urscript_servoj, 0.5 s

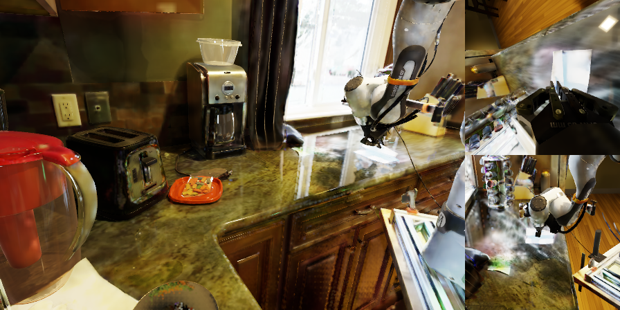R joints -36 15 -36 -135 -69 150 42, 555 100 52, 48 -45 -75, -44 61 -66, 9. Camera -622 332 386, 88 32 -36, 35 -94 2
servoj([-0.6267, 0.2592, -0.6215, -2.3496, -1.1976, 2.6227, 0.7398])
rq_move(229)

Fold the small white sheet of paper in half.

servoj([-0.6071, 0.2454, -0.6322, -2.3710, -1.2355, 2.6167, 0.7963])
rq_move(254)
